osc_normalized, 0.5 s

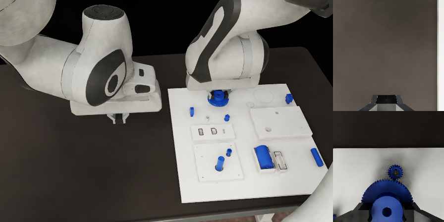R 537 -232 47, 0 0 -100, -6 -100 0, 33. L 409 56 129, 0 0 -100, -6 -100 0, 0. Camera -98 27 708, 66 -11 -74, -14 -99 2

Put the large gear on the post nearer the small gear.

[-0.006, -0.001, -0.052, 0.000, 0.000, 0.000, 1.00, 0.000, 0.000, 0.000, 0.000, 0.000, 0.000, 1.00]
